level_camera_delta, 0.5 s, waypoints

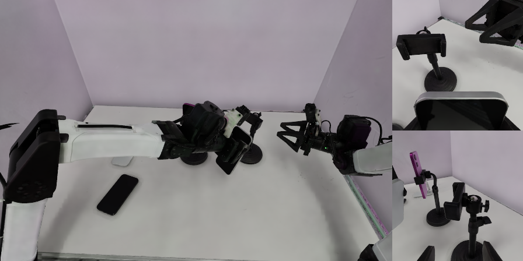R 283 452 531, -86 7 51, 51 4 86, 47. L 127 442 472, 73 47 50, 55 4 -83, 71. Camera 645, 1 65 76, 100 -1 0

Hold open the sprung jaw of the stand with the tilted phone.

R501491496504498499501 L449547467463483535458
